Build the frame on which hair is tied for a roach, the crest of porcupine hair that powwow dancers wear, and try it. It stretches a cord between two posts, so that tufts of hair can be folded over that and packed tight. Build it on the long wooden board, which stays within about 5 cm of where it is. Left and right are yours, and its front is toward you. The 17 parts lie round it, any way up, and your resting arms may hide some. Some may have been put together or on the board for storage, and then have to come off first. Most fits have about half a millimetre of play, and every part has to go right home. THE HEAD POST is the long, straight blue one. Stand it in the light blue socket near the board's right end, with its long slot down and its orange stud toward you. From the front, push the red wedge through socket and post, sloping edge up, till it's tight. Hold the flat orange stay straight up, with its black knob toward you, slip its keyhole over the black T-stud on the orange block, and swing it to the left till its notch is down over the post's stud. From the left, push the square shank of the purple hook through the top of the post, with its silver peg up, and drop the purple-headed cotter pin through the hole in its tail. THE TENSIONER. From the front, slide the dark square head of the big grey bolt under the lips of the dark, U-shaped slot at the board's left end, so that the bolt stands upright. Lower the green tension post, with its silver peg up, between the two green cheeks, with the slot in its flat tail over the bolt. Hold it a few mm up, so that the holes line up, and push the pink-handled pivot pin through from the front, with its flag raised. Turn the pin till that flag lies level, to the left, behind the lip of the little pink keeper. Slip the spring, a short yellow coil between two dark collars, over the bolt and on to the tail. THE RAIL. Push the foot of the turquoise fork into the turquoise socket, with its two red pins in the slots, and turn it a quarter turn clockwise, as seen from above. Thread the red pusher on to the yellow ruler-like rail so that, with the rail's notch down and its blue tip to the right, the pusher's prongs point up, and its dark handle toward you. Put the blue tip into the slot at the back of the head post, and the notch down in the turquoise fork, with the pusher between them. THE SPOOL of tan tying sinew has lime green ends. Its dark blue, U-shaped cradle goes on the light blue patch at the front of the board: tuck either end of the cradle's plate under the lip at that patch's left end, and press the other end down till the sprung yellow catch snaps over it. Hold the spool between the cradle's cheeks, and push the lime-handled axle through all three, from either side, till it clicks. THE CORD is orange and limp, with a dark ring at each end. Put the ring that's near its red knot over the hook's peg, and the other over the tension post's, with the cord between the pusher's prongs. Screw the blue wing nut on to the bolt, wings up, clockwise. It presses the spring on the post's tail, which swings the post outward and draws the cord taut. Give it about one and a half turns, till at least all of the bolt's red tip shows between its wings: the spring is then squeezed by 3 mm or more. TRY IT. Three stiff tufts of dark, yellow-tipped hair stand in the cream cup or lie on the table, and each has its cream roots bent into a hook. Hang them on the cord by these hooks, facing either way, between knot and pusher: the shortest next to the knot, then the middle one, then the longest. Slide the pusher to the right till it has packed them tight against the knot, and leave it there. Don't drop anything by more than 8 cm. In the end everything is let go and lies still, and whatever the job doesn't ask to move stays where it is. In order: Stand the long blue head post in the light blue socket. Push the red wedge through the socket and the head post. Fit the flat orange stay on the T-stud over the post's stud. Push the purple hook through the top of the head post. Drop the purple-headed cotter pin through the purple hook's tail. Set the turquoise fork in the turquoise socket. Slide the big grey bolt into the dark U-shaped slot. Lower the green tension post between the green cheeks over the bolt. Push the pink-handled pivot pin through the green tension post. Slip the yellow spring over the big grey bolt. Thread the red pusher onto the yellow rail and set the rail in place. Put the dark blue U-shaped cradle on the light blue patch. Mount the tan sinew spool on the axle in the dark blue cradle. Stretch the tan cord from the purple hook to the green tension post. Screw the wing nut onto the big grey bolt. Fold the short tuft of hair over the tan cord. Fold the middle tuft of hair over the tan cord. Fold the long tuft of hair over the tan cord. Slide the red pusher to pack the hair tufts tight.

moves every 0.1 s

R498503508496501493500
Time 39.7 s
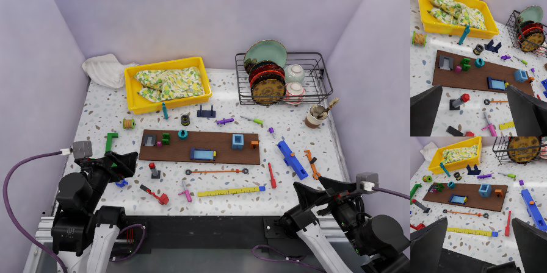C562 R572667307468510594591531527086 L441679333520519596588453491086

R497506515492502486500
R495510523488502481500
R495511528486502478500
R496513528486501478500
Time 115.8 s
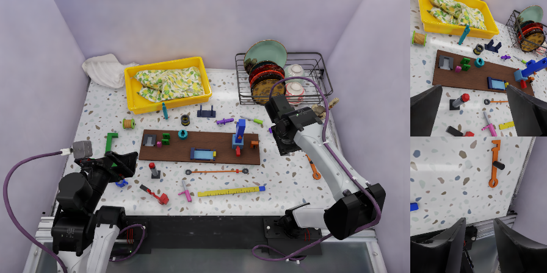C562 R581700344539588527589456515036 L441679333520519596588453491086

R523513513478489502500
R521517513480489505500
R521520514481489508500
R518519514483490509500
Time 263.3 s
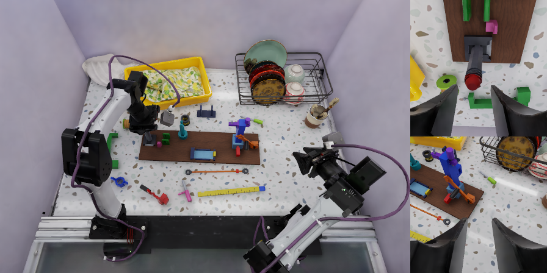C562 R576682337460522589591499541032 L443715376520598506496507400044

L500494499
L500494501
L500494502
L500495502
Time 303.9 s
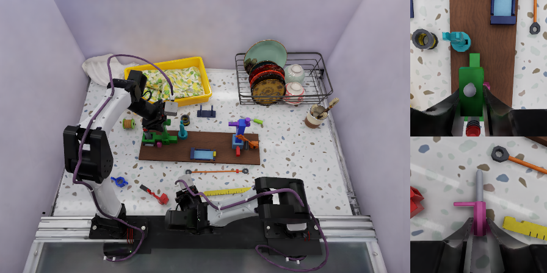C562 R488739317478558579593489534016 L464712375563578498498500400020

R493459503497501507490
R477456505496503520490
R463454507496505530490
R456455511496507536490
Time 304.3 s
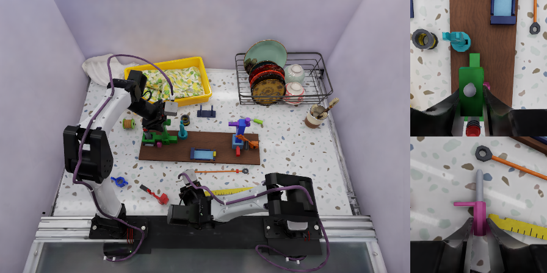C562 R492736318481562576594488533016 L464712375563578498498500400020

R454457514496509540490
R454459520497511541490
R455459524497512542490
R452458529498513542490 L500500500
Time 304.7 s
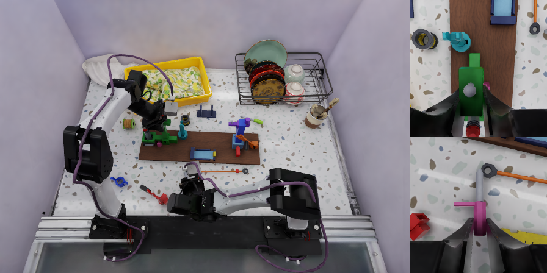C562 R487734324476561576597511522015 L464712375563578498498500400020

R450457532499513543490 L499499501
R445458535500513543490 L499499501
R442460536500513543490 L498498502
R439465536500513542490 L499498501500501500490
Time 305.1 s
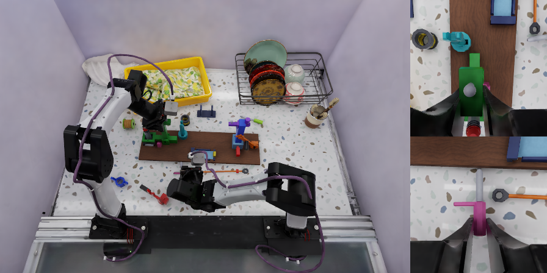C562 R481732334474557578594533508015 L464712375563578498498499400020

R436465535501512542490 L498497501
R444460525502509537490 L499497501
R453457517504505531490 L499497501
R455459516504506531490 L499497501
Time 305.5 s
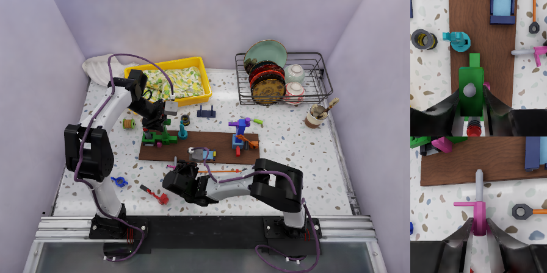C562 R474734340472554579588548499016 L464712375563578497497499400020

R453462520504507533490 L499497501
R455464520504507531490 L499497501
R461468520504507529490 L499497501
R463467518505506527490 L499497501
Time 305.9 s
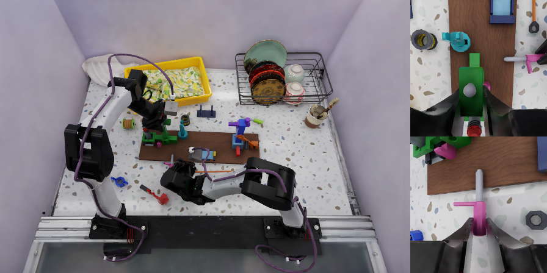C562 R470736343471552580583555494015 L464712375563578497496499400020

R464464516506505526490 L499497501
R468465516506504522490 L499498501
R473467516505503519490 L499498501
R476468517505502516490 L499498501
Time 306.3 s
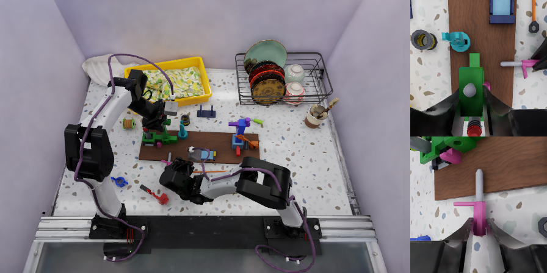C562 R467736345470550581578562492016 L464712375563578497496499400020

R478470517505502515490 L500498501
R479472516505501514490 L500498501
R479473515505501513490 L500498501
R479473512505500513490 L500498501
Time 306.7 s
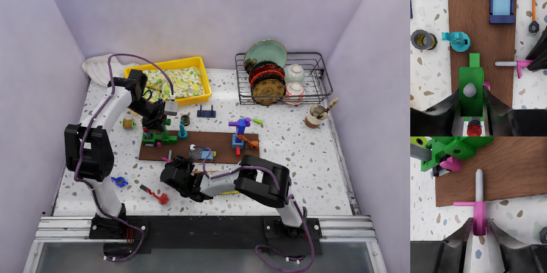C562 R467736348470549582577563490016 L464712375563578497496499400020

R479473510505500512490 L500498501
R479473508505500512490 L500498501
R479473508505500511490 L500498501
R479473508505500512490 L500498501
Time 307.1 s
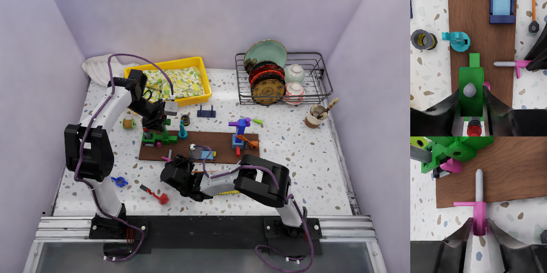C562 R467736348470549582577563490016 L464712375563578497496499400020

R480473508505500511490 L500498501
R481473507504500511490 L500498501
R483474506504500511490 L500498501
R486478504504500509490
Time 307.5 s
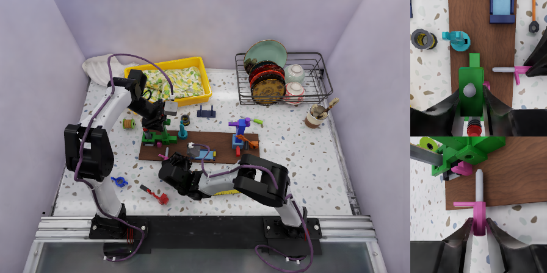C562 R464734350469546583574566491016 L464712375563578497496499400020

R491484502503499507490
R495489501502500505490 L501498500
R497492500501500503490 L502498500
R499495500 L502498500
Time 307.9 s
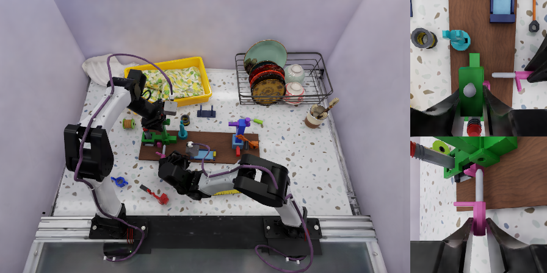C562 R462731351466542584570571493016 L463712376563578497497499400020

R500497499 L502498500
R500497499 L502498500
R500498499 L502499499
R501497500
R501498500
R501498500
R501498499
R501498500
R501498500
R501498500
R500499501501500501490 L500499500
R499500503502500502490 L501498500
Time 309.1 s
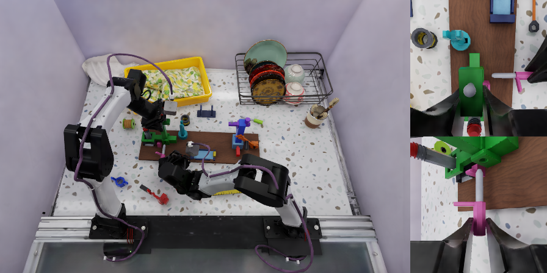C562 R462730351465542584570571493016 L463712376563578497497499400020

R499504504 L502498499
R500507505 L503498499
R502511506 L503497499
R504514506502500498490 L504496499
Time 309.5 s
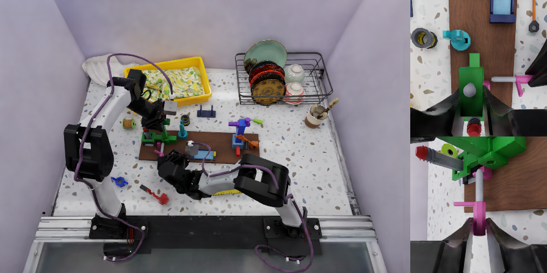C562 R461728352464539585567574494016 L463712376563578497497499400020

R505517507501500497490 L504496499
R505519506500500496490 L504497499
R505520506500500496490 L503497499
R506521507500500496490 L503496499
